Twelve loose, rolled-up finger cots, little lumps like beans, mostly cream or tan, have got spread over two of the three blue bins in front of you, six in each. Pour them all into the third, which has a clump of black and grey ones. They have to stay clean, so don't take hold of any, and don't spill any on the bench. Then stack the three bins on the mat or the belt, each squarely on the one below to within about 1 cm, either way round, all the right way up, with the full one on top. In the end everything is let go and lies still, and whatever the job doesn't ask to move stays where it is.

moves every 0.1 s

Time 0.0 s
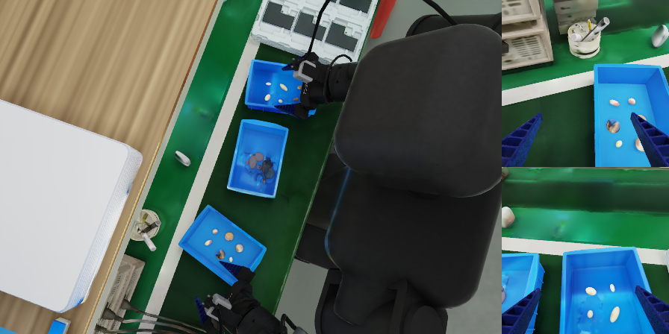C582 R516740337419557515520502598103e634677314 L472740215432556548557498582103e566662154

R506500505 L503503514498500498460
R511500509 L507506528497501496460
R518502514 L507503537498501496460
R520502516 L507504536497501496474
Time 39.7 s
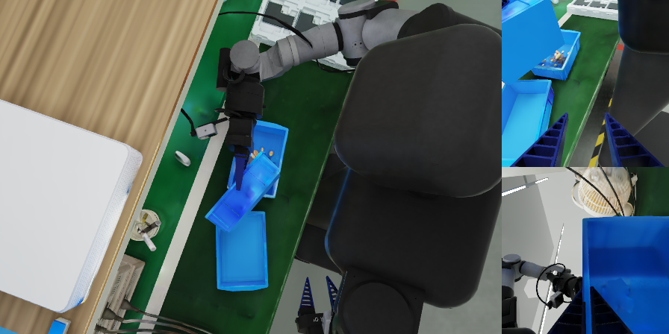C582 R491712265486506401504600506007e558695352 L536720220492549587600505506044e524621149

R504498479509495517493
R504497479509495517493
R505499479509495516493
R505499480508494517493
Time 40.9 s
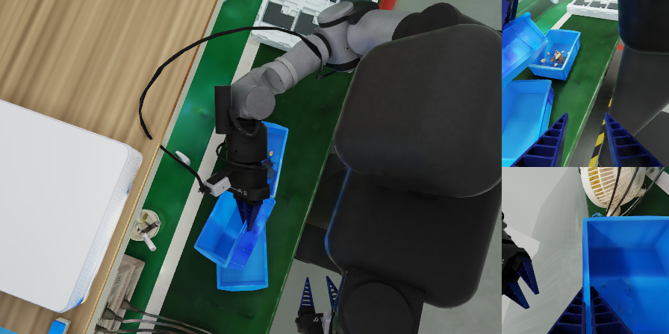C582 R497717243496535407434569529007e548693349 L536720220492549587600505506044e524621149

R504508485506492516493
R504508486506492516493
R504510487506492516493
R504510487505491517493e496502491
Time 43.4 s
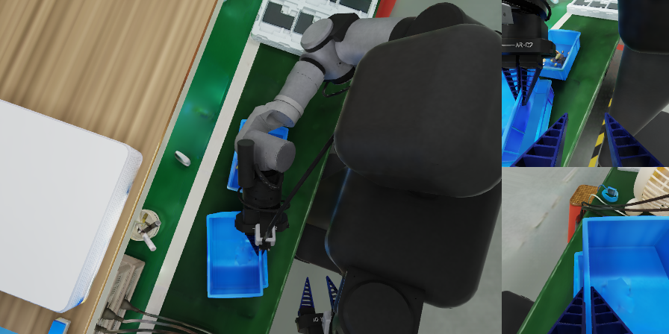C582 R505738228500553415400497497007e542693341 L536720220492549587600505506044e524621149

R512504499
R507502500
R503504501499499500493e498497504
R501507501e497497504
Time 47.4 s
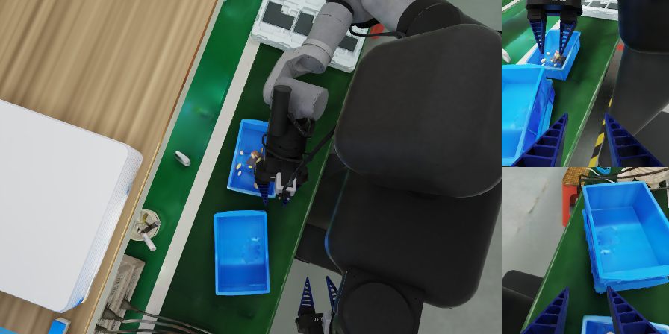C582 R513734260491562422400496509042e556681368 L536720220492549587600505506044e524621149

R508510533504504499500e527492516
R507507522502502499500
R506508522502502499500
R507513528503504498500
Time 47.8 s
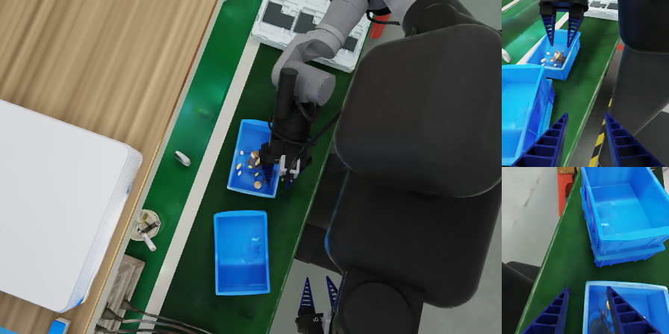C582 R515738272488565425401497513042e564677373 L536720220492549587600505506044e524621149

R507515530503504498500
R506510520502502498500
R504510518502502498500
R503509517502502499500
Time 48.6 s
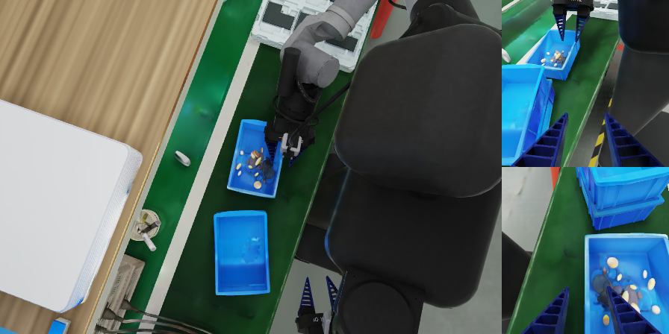C582 R518745286486570430402499518042e571671378 L536720220492549587600505506044e524621149

R502504506
R502504505
R502504506501501499500
R502504506
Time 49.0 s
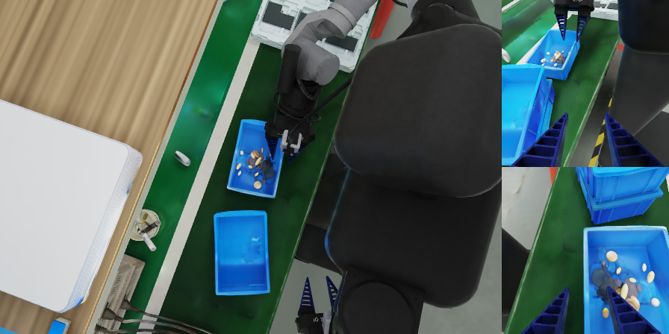C582 R518746288486570430402499519042e572670379 L536720220492549587600505506044e524621149

R502503506
R502502503
R501502501
hold
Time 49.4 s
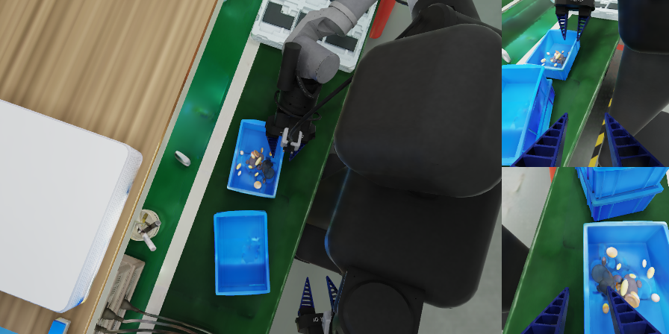C582 R519747290486570431402499519042e573670379 L536720220492549587600505506044e524621149

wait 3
R501509497500501499500
R501518495
R502524495
R501527495
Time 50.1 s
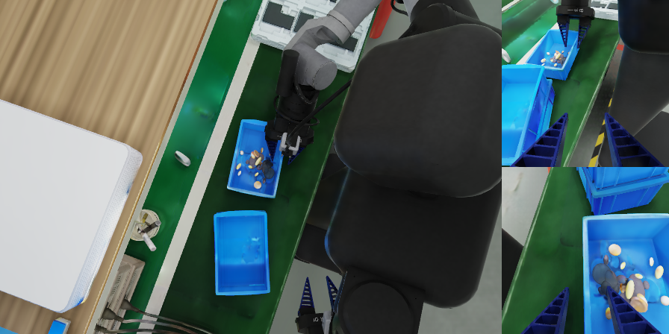C582 R518754288485570431402500520042e573674377 L536720220492549587600505506044e524621149

R500521496500500500482
R501513498500500500482
R501506499500500500465
R501502499500500499473
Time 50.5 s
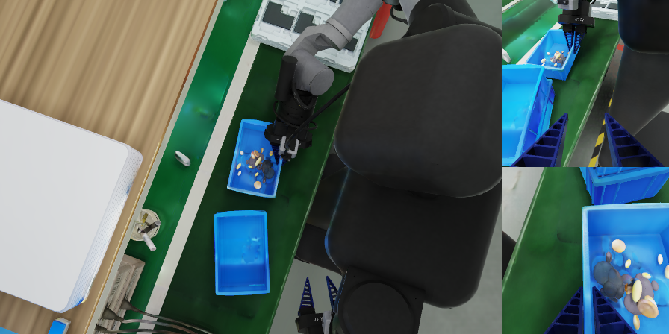C582 R518759287485570431402500521009e572677375 L536720220492549587600505506044e524621149

R500501499500500500488e496498501
R501501500500500500493
R502501501501500499493
R502501501501500499493
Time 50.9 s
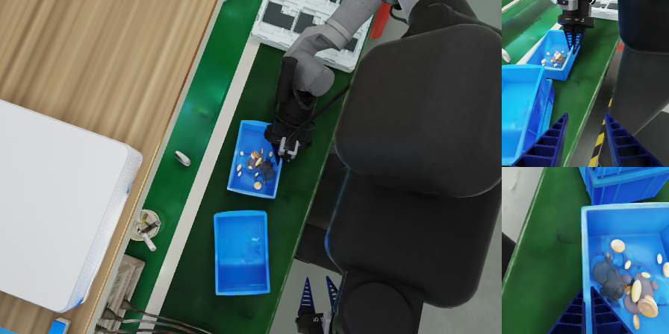C582 R518759287485570431402500521007e572676375 L536720220492549587600505506044e524621149

R501487501
R500474500
R493456497499498502493
R490444495498496502493
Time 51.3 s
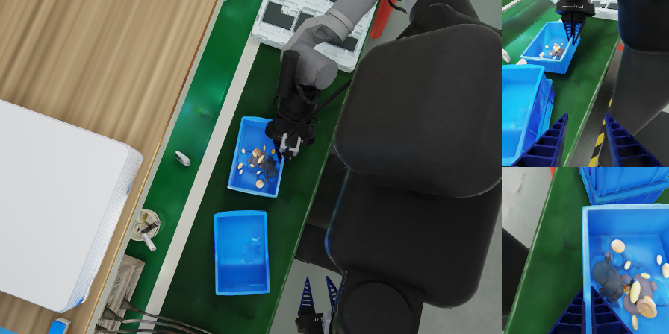C582 R519747287488571430402502519007e570671378 L536720220492549587600505506044e524621149

R487440490498495502493
R485442485498494502493
R483449474498493502493
R482457465499493502493
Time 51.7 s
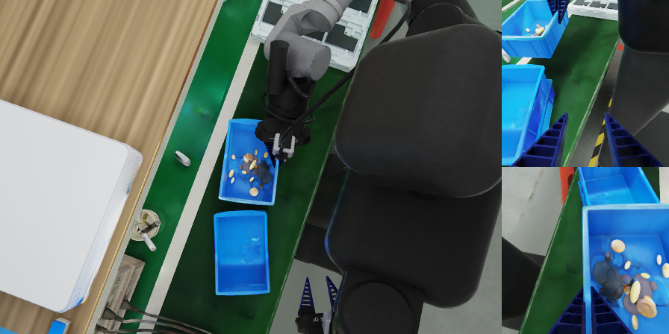C582 R513726280494569428401502511007e559666378 L536720220492549587600505506044e524621149

R486470461499494502493
R489484463499495502493e466515478
R491491465500496501493e469516475
R492492476
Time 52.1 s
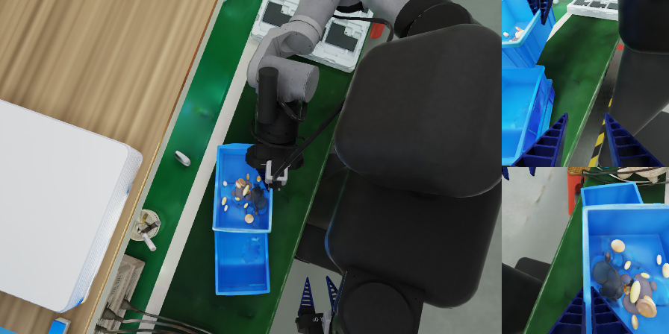C582 R509719265498569428400501504007e545671369 L536720220492549587600505506044e524621149

R493496476500498501493
R493501470500498500493
R493500463500497501493
R495501477
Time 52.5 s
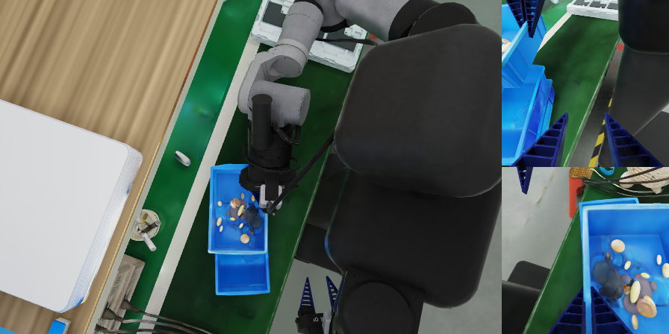C582 R507719254500569428400501501007e535674360 L536720220492549587600505506044e524621149

R495500476500498501493
R492503469500498501493
R493502465500497502493
R494502477
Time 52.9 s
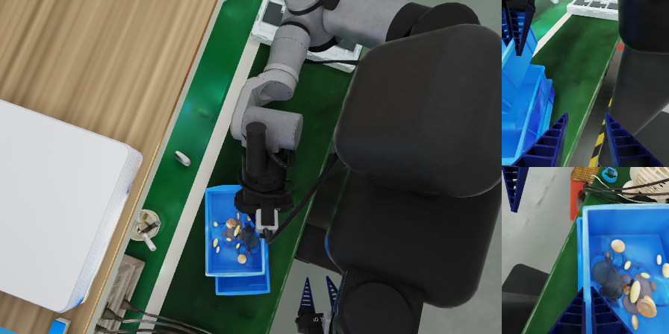C582 R505721242501570428400499498007e529676351 L536720220492549587600505506044e524621149

R495502481
R495502481
R497501481500499501493
R497501485
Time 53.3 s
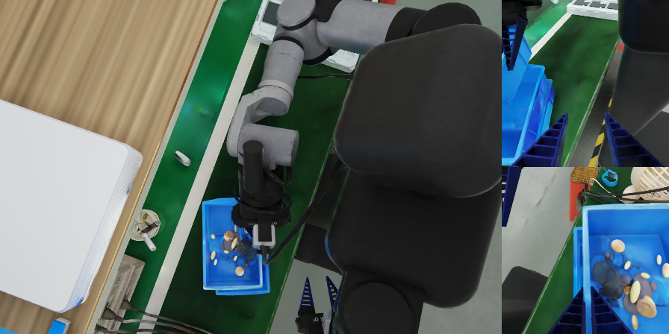C582 R503722235502570429400499497007e525677344 L536720220492549587600505506044e524621149

R497501488e496503487
R497500489
R498499491500500501493
R498499492
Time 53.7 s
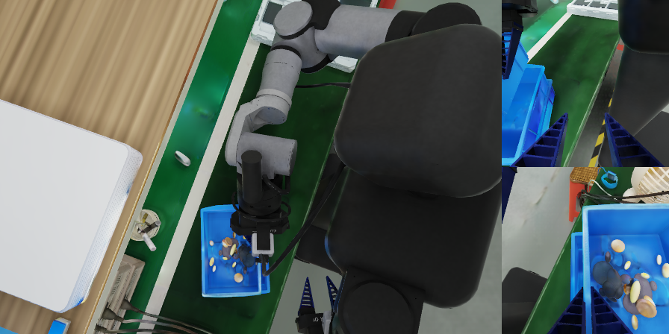C582 R503723232501571429400498496007e524678340 L536720220492549587600505506044e524621149

R498499492
R498499492
R498499493
R499499495
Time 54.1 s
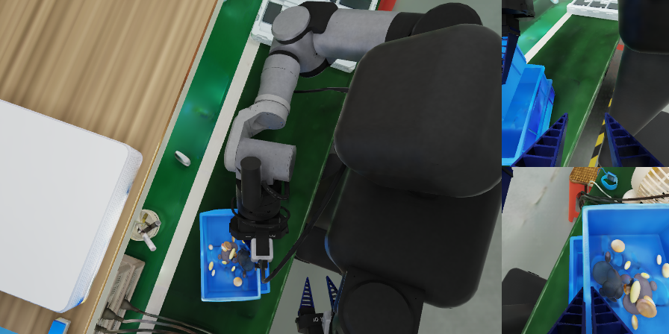C582 R502723230501571429400498496007e523678338 L536720220492549587600505506044e524621149

R499499497e496494500
R499498498e496494500
hold
hold
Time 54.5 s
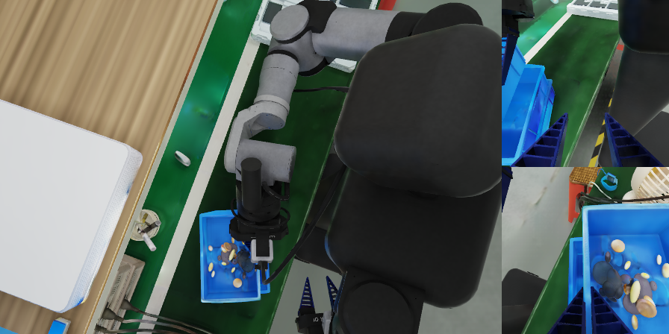C582 R502723229501571429400498496007e523677338 L536720220492549587600505506044e524621149

hold
R507501499
R514503499
R516504499
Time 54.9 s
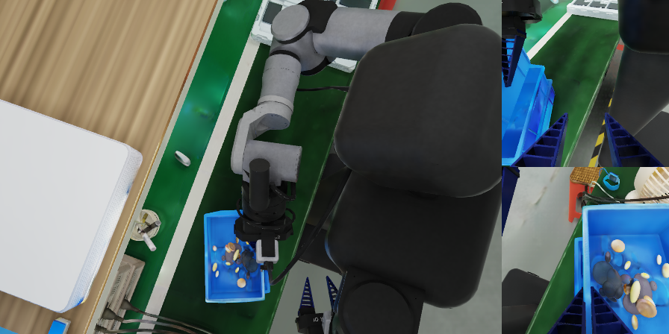C582 R505723229501571429400498497007e523677339 L536720220492549587600505506044e524621149

R512503499500499501493
R507505499
R504506500
R502506500
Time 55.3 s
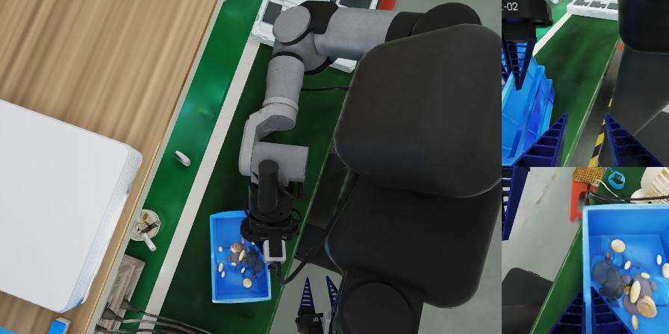C582 R508725229501571429400497496007e525679339 L536720220492549587600505506044e524621149

R501506500
R501507500
R501507500e500498503
R501504500e498496503
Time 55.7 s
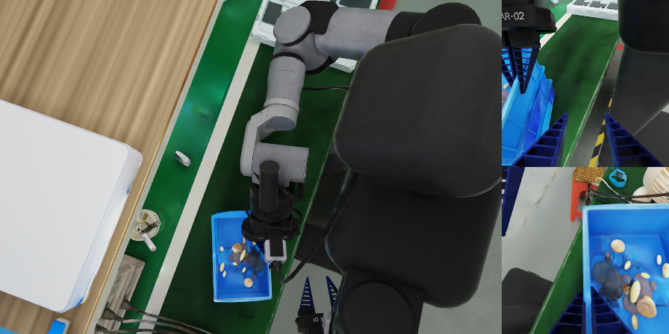C582 R508728229501571429400497496007e525679340 L536720220492549587600505506044e524621149

hold
hold
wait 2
R500500500500500499537
R500500500500500500537
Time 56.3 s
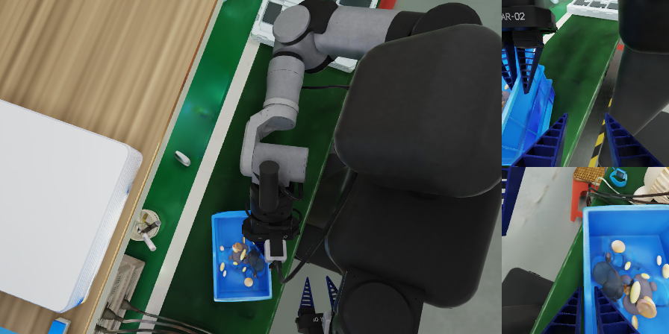C582 R509728229501571429400497496025e525678340 L536720220492549587600505506044e524621149

R499500501500501500527
R500499500500500500508
R500486504
R501473507
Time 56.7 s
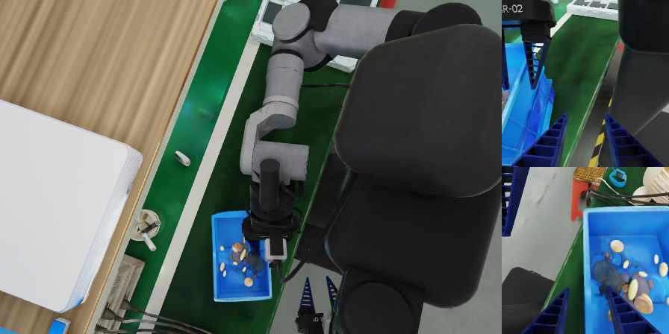C582 R509724230501571429400498496042e524677341 L536720220492549587600505506044e524621149

R503463514
R507461521
R507474520500500501529
R507489515500500501529
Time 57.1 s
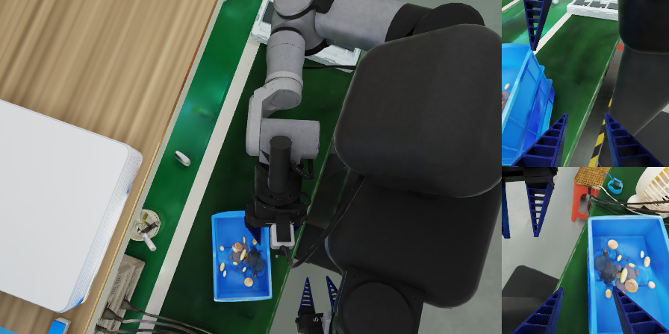C582 R511712237501571429400497496062e523671348 L536720220492549587600505506044e524621149

R507496512500500500516
R506497510
R504497508
R504498507
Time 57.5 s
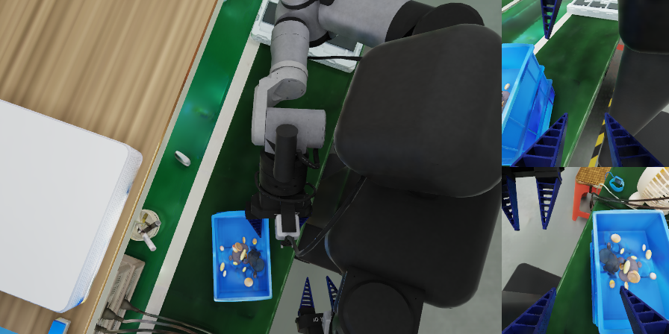C582 R513711241501571429400497496070e525670352 L536720220492549587600505506044e524621149

R503498506
R503498505
R503498505
R504499506
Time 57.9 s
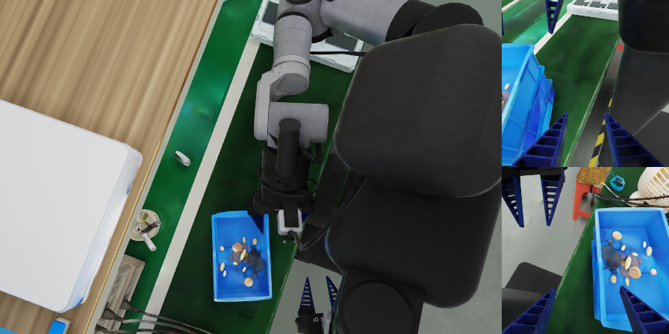C582 R514710244501571429400497496070e526670354 L536720220492549587600505506044e524621149

R502499504
hold
hold
hold
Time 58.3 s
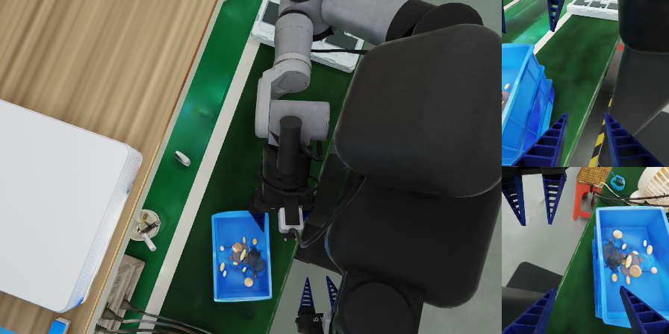C582 R514710244501571429400497496070e527670354 L536720220492549587600505506044e524621149

hold
hold
hold
hold
